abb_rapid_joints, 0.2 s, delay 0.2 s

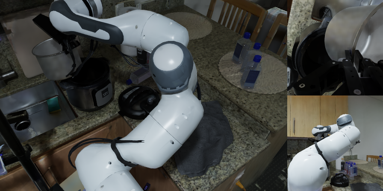R joints -12 60 101 -104 -57 106 93, 278 580 524, -5 29 -96, -6 95 29, 10. Camera -139 -229 1093, 53 47 -70, 66 -75 0
MoveAbsJ [-11.6,59.6,101.4,-104.4,-57.0,105.9,93.2], vmax, fine, tool0;
g_MoveTo 9.5;

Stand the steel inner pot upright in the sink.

MoveAbsJ [-1.7,59.3,97.6,-97.1,-58.5,107.1,89.9], vmax, fine, tool0;
g_MoveTo 0.2;
